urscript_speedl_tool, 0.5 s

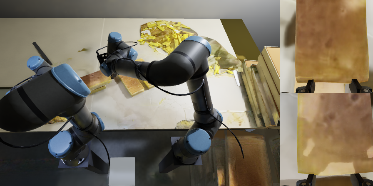R -191 911 687, -23 97 -12, -44 1 90, 58. L -439 909 565, 23 97 11, 44 0 -90, 58. Camera 988, 2 86 51, 100 -2 0

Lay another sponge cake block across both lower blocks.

speedl(in_tool([-0.055, -0.020, -0.015, 0.00, 0.00, -0.01]), a=5) # right
rq_move(85) # right
speedl(in_tool([0.055, 0.022, 0.015, 0.00, 0.00, -0.02]), a=5) # left
rq_move(87) # left
